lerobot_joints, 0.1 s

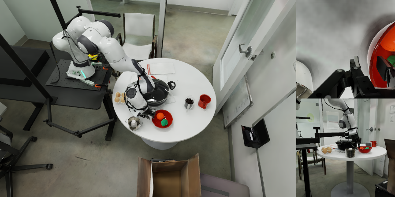R joints -36 52 8 -106 48 171 5, 576 -329 58, 36 5 -93, 93 10 36, 30. Camera 607 -929 1171, -5 57 -82, 99 10 1
{"j1.pos": -35.7, "j2.pos": 51.6, "j3.pos": 7.8, "j4.pos": -105.7, "j5.pos": 47.9, "j6.pos": 170.9, "j7.pos": 4.9, "grip.pos": 36}

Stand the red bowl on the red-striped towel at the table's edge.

{"j1.pos": -35.7, "j2.pos": 53.8, "j3.pos": 8.1, "j4.pos": -103.3, "j5.pos": 47.9, "j6.pos": 171.9, "j7.pos": 4.7, "grip.pos": 35}
